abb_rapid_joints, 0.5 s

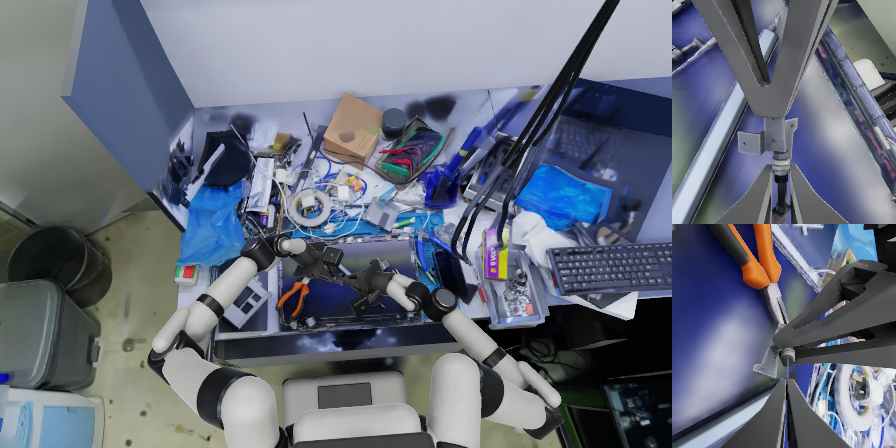R joints 10 54 -20 -132 -33 -17 -38, 373 -15 100, 30 79 -53, 62 26 74, 1. L joints -34 39 -50 -94 5 4 -78, 385 27 81, -39 -59 -71, -89 43 13, 9. Camera 53 25 1246, 38 -2 -92, -6 -100 -1
T_ROB_R: MoveAbsJ [10.5,54.5,-19.5,-131.9,-33.4,-17.4,-38.2], vmax, fine, tool0;
T_ROB_R: g_MoveTo 0.9;
T_ROB_L: MoveAbsJ [-34.2,39.2,-49.5,-94.2,5.0,3.9,-77.7], vmax, fine, tool0;
T_ROB_L: g_MoveTo 9.3;

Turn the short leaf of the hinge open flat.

T_ROB_R: MoveAbsJ [5.0,50.8,-19.3,-128.9,-80.1,-43.3,-15.6], vmax, fine, tool0;
T_ROB_R: g_MoveTo 0.0;
T_ROB_L: MoveAbsJ [-34.3,39.2,-49.5,-94.4,4.8,3.9,-77.4], vmax, fine, tool0;
T_ROB_L: g_MoveTo 0.0;
